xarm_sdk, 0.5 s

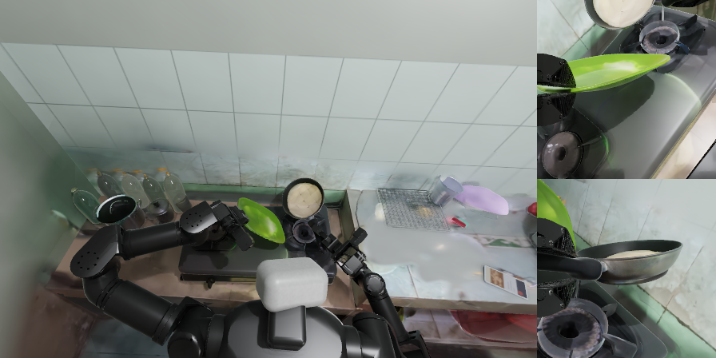R 495 -134 307, 78 53 -35, -3 -52 -85, 26. L 428 163 404, 41 -20 -89, -56 72 -41, 4. Camera -89 49 1310, 64 3 -76, 7 -100 3
right.set_servo_cartesian([494.6, -134.5, 307.4, -112.1, -23.0, -46.9])
right.set_gripper_position(238)
left.set_servo_cartesian([427.7, 163.3, 403.7, -155.1, 10.5, -137.6])
left.set_gripper_position(35)

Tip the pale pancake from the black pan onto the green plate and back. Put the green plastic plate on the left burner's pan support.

right.set_servo_cartesian([498.0, -128.5, 325.3, -109.8, -24.5, -47.4])
right.set_gripper_position(0)
left.set_servo_cartesian([430.8, 158.6, 405.4, -155.8, 10.6, -138.4])
left.set_gripper_position(0)
